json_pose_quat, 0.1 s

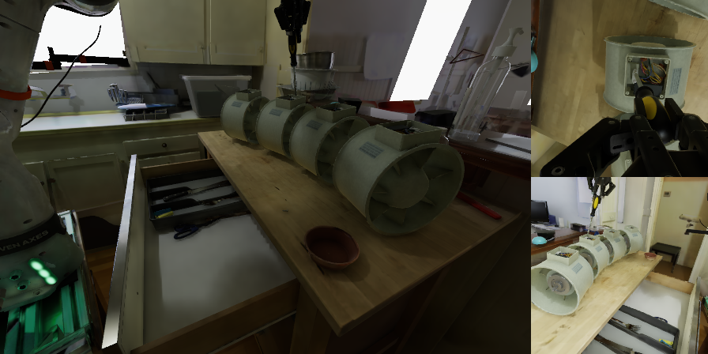R 725 -62 399, 27 4 -96, -96 -4 -27, 25. Camera 141 -597 321, 60 66 -45, 75 -66 3
{"arm": {"position": [0.725, -0.062, 0.399], "rotation": [0.109, -0.715, 0.685, -0.086], "gripper": 0.025}}

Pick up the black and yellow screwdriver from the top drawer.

{"arm": {"position": [0.728, -0.062, 0.394], "rotation": [0.111, -0.714, 0.686, -0.086], "gripper": 0.000}}
